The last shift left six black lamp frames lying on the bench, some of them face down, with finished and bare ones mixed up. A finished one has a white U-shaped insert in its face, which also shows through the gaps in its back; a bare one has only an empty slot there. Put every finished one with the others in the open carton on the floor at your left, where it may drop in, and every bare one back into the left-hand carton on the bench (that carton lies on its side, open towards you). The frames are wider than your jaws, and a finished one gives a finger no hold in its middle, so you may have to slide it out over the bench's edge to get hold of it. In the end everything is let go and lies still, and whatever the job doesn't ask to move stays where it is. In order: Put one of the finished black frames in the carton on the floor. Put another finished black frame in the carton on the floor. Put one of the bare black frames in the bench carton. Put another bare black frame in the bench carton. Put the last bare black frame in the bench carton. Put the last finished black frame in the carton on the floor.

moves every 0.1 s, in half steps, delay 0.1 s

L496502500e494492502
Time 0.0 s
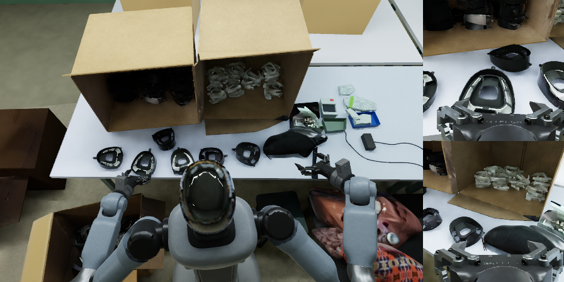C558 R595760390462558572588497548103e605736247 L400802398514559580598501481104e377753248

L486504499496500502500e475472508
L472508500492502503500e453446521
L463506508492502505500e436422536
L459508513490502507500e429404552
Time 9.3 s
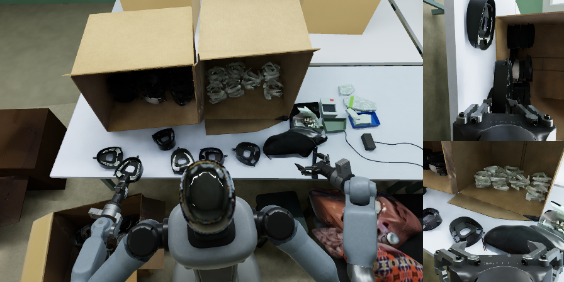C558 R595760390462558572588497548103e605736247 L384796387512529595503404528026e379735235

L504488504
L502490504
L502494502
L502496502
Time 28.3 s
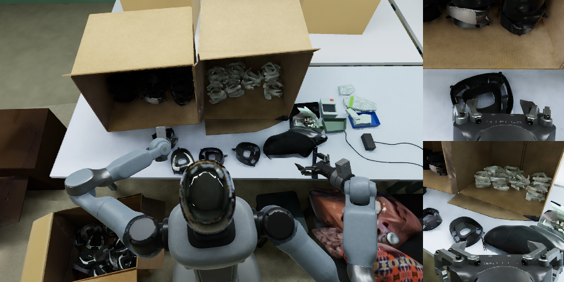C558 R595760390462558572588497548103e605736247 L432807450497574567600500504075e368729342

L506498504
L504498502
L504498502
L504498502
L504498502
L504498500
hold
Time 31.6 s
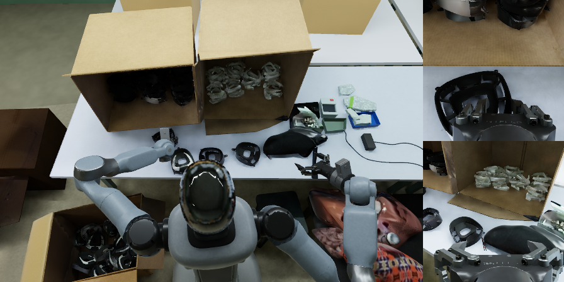C558 R595760390462558572588497548103e605736247 L433817456497574567600500505042e374720352

L488468507
L475438516502498500490
L458442535506494500490
L451474539506494500490
L442496538506494500490
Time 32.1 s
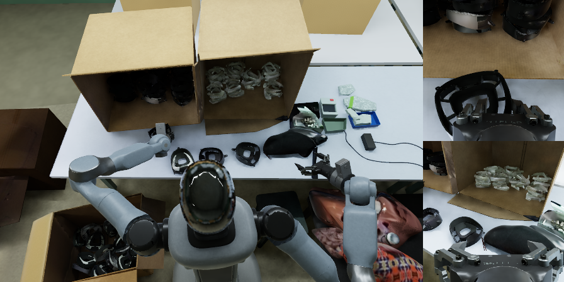C558 R595760390462558572588497548103e605736247 L426809460495573569600500507042e372717350

L435496540506494502490e498488500
L437500540504494502490e502488502
L437494544506494502490
L441492544506494500490
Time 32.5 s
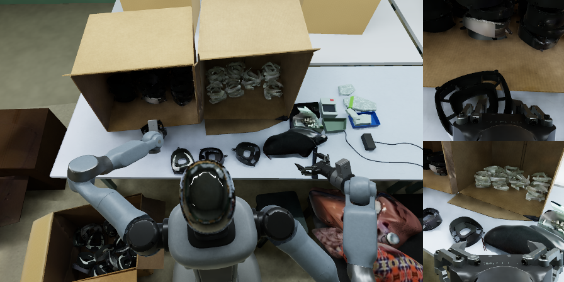C558 R595760390462558572588497548103e605736247 L414809468492570571599500511042e372716350

L439496540506494500490
L437498540506494502490
L437498540506494502490
L439498540506494502490
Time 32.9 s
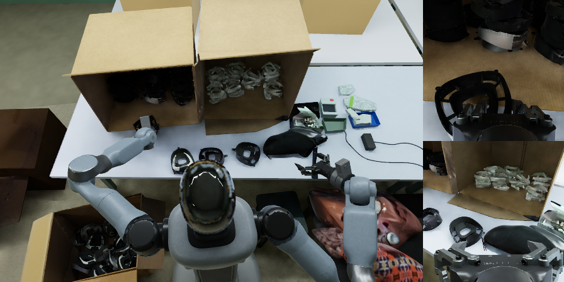C558 R595760390462558572588497548103e605736247 L402808476489567573599500514042e372716350

L441500540506494500490e511496513
L441500540504494500490e513496517
L437492544506494502490
L437490546506494502490
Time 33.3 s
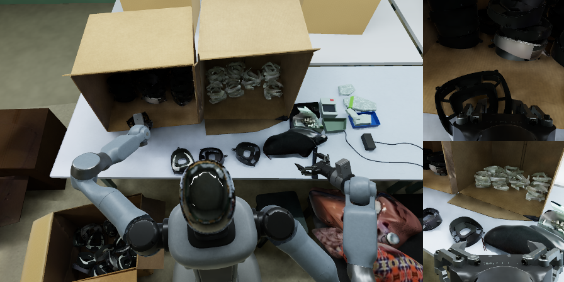C558 R595760390462558572588497548103e605736247 L391808484486565575598500518042e374717352

L437498540506494502490
L439498540506494502490
L439496540506494500490
L439496542506494500490
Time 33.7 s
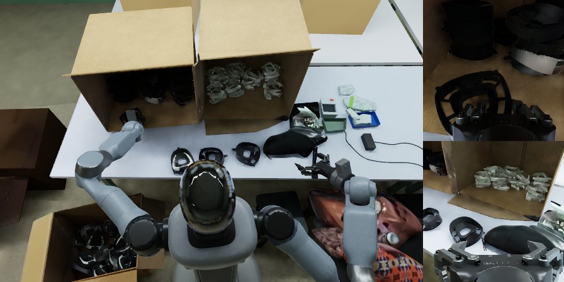C558 R595760390462558572588497548103e605736247 L380808490484562576598500521042e376719355

L437496540506492502490
L460498524502494502490e521500519
L469500522502496500490e521500519
L466496528504498502490
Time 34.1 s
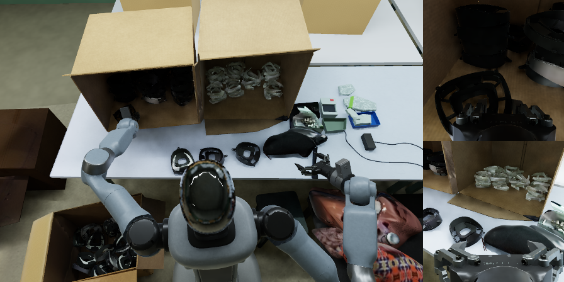C558 R595760390462558572588497548103e605736247 L371808497481561577597500524042e381721359

L460498528506496502490
L473504514
L487510509
L497514512
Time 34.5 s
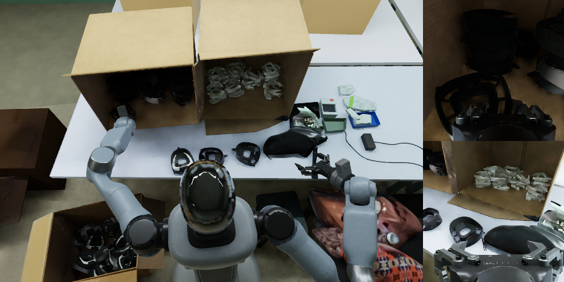C558 R595760390462558572588497548103e605736247 L365808500479558578597500526042e384723361

L497518510
L496516508e521506515
L494512508e519504515
L495508510
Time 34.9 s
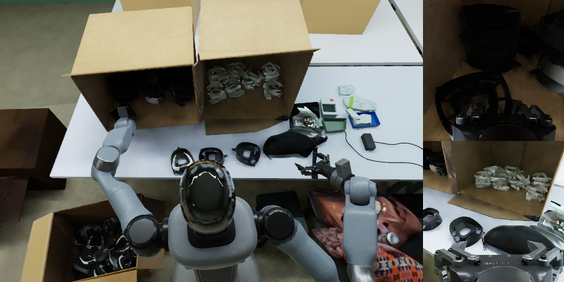C558 R595760390462558572588497548103e605736247 L365812502479559578597500526042e387726363

L495508510
L498512506
L500506504
L502504500
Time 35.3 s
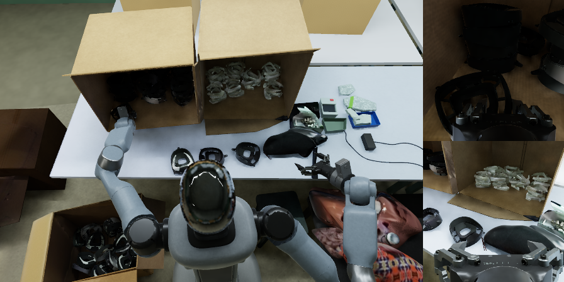C558 R595760390462558572588497548103e605736247 L364813503479558578597500526042e390727365

L502504500
L502504500
L504504500
L504504498
